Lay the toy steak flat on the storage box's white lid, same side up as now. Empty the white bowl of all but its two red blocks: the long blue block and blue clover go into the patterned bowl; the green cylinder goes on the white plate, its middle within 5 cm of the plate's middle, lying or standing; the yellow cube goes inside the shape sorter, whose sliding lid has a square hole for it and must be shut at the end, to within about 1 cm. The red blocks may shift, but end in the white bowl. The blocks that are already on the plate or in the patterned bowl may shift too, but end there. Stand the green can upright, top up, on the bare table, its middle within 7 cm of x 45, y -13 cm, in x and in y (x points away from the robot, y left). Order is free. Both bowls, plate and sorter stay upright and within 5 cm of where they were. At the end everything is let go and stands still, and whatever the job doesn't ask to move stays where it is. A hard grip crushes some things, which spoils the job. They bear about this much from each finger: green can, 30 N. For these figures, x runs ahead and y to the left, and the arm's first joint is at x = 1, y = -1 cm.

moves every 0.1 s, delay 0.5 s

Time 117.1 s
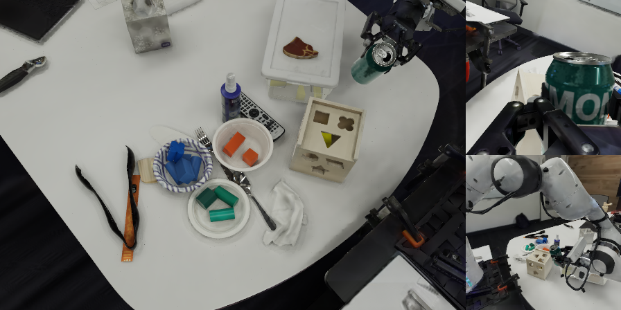C563 R587674391444519419418475551058e631576366

R501528500495500498500
R499526501497500498500
R499525502
R499520502
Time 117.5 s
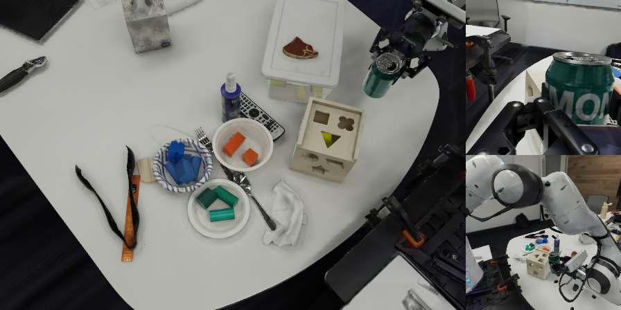C563 R593682390436512424423493563058e635582368

R499518501
R499516501
R499515501
R499514501
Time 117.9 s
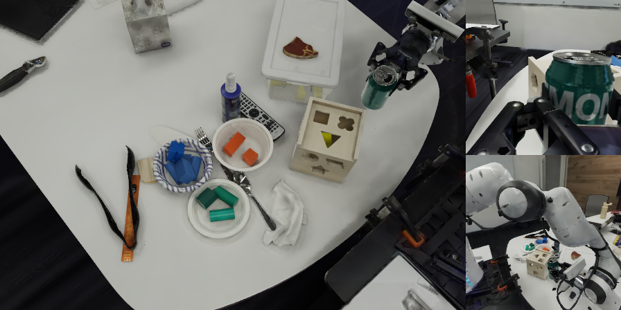C563 R593691389435510424424496565058e636591370

R499513501
R499512501
R499511501
R499510501
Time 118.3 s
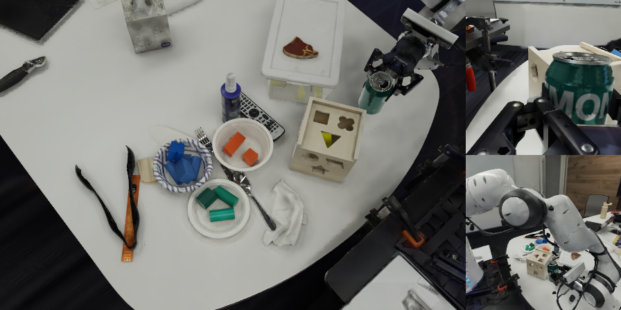C563 R593697389436510424424497564058e636596370

R499507501
R499504501
R499502501
hold
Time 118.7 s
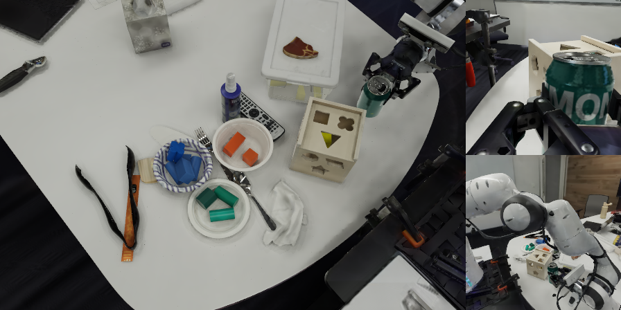C563 R593700389436510424423497564058e636599371

hold
hold
hold
hold
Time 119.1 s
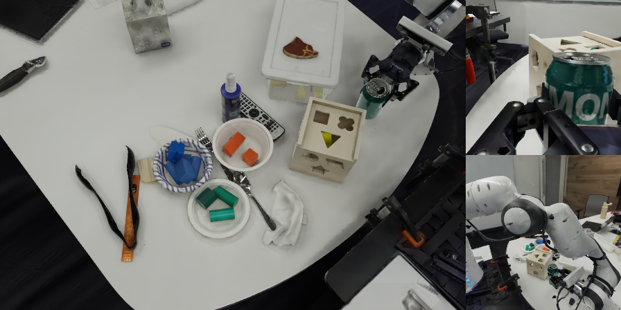C563 R593703389436510424423497564058e636601371

R501501498
R502501498
R502500498
R502500499
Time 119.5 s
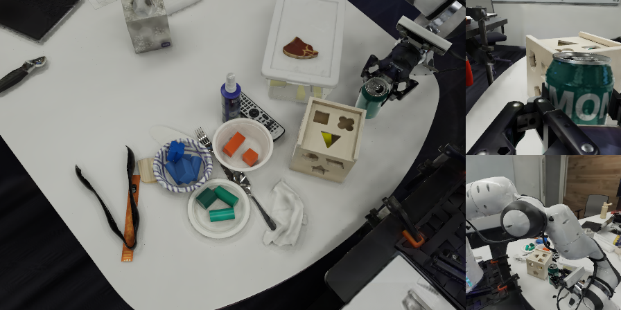C563 R593703390435509425424498565058e637602371

hold
hold
hold
hold
hold
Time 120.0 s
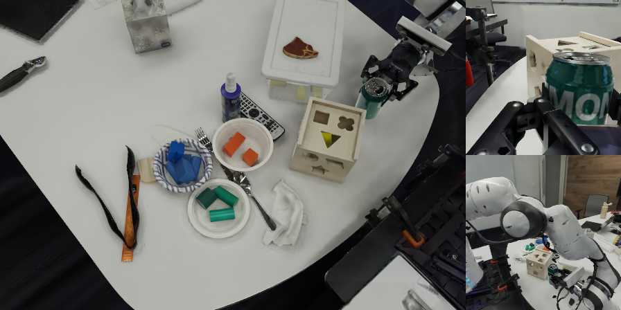C563 R593703390435509425424498565058e637602371

R500505499
R500510499
R500515499
R500517499
R500515500
R500513500
R500512501
